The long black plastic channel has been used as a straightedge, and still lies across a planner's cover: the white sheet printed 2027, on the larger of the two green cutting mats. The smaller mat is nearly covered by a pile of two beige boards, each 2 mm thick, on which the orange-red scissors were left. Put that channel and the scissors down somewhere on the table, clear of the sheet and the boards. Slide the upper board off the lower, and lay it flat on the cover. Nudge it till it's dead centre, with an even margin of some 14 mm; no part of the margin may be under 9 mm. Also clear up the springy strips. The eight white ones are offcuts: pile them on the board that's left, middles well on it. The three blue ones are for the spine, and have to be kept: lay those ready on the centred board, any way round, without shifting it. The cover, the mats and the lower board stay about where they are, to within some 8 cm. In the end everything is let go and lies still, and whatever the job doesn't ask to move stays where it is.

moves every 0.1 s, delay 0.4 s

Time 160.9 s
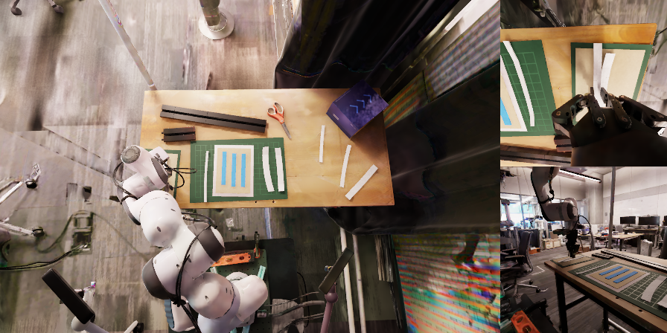C576 R399823314498600499400498502016e458694233

R495505508
R497504506
R499502504
R501500502
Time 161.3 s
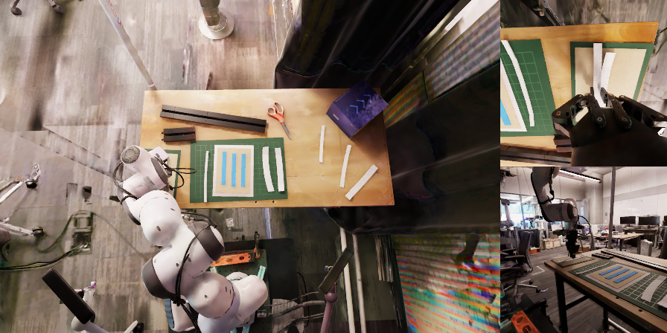C576 R399823315499600499400499503016e458695234

R502499501
R501498499
R501498498
R500499498
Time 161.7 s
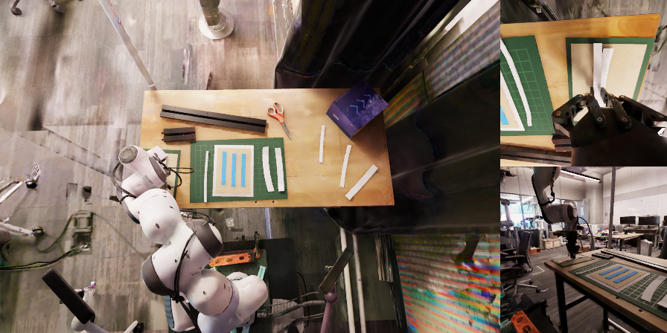C576 R398825316500600500400500504016e457696235

R501499498
R501499498
R501499498
R501499498
R501499498
R501498498500500499514
R501498498500500499511
R501498498500500500511
R501498498
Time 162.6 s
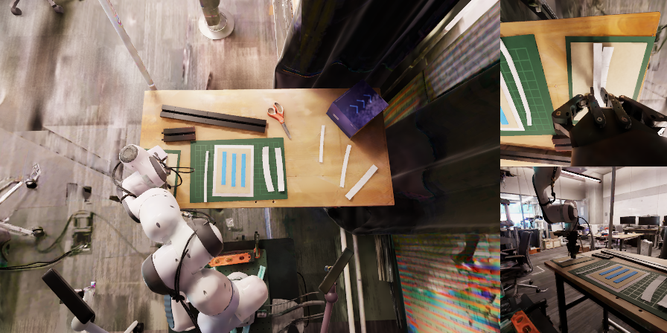C576 R398825317499600500400499504016e457697236

R505485498499500500505
R509472498499500500505
R524472497
R538478497499499500500
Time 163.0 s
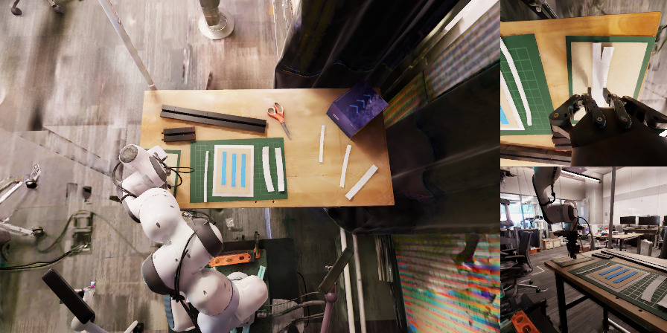C576 R398824317500600500400500504027e457696236

R549487496
R555495494499497500500
R555499494499496500500
R553500494500496501500
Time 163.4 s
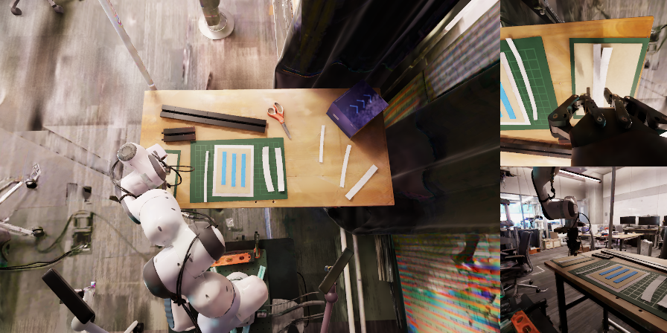C576 R400819317500600501400500505032e460694234

R536500495501496502500
R536500496501496502500
R538500496501496502500
R544500497501496502500
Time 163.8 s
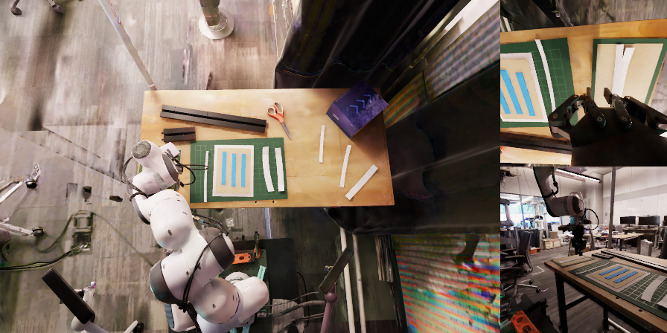C576 R415816317501600499400501504032e465690230

R534500499501497502500
R533502499501497502500
R530504499501497502500
R529505499502497502500
